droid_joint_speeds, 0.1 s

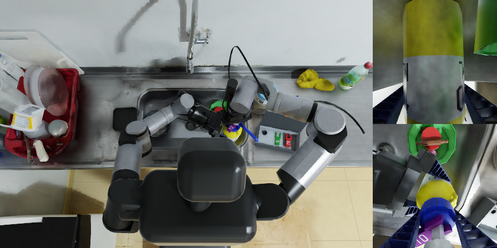R joints -99 -68 83 -110 -101 80 -38, 337 -183 196, 1 -1 -100, 22 -98 1, 56. L joints -68 17 -66 -50 136 58 7, 332 -189 113, -30 -84 -45, 94 -33 0, 88. Camera -18 29 1218, 33 0 -94, -1 -100 0

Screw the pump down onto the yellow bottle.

[-0.03, -0.03, 0.05, 0.00, -0.01, -0.04, 1.20, 0.85, 0.00, 0.00, 0.00, 0.00, 0.00, 0.00, 0.00, 0.54]
